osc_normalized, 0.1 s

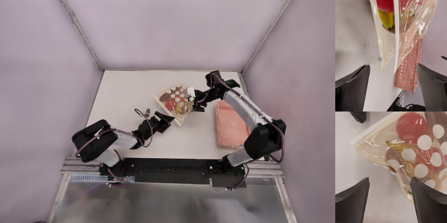R 305 -106 177, 7 72 -69, 96 13 23, 59. L 253 19 81, 78 -54 -31, 15 -33 93, 70. Camera -122 16 838, 50 2 -87, 2 -100 -1

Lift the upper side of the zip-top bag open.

[-0.018, -0.019, 0.007, -0.015, -0.019, 0.007, -0.52, 0.000, 0.000, 0.000, 0.000, 0.000, 0.000, -0.61]
